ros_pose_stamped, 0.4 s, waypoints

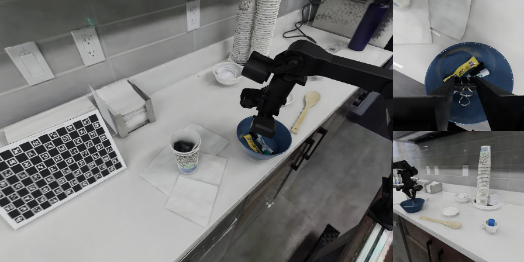R 401 150 102, 14 9 -99, 50 -87 -1, 27. Camera 177 588 563, 52 -45 -73, -65 -76 0
pose: {position: {x: 0.4007, y: 0.1497, z: 0.1022}, orientation: {x: -0.963, y: -0.257, z: -0.080, w: 0.027}}
gripper: {position: 0.0266}

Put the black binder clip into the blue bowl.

pose: {position: {x: 0.4011, y: 0.1501, z: 0.0481}, orientation: {x: -0.962, y: -0.262, z: -0.079, w: 0.028}}
gripper: {position: 0.0000}
